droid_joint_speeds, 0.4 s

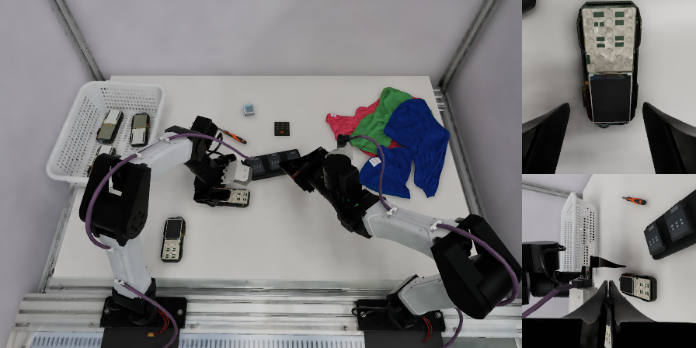R joints 37 81 36 27 5 69, 329 -35 162, 81 50 -30, -4 -47 -88, 0. L joints -20 109 72 -47 24 75, 320 153 30, -4 -41 -91, -100 10 0, 74. Camera -171 11 964, 50 2 -86, 1 -100 -1

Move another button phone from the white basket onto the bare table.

[0.11, 0.32, 0.73, -0.88, -0.19, -0.98, 0.53, 0.22, -0.22, 0.42, -0.58, -0.06, -0.15, 0.12]
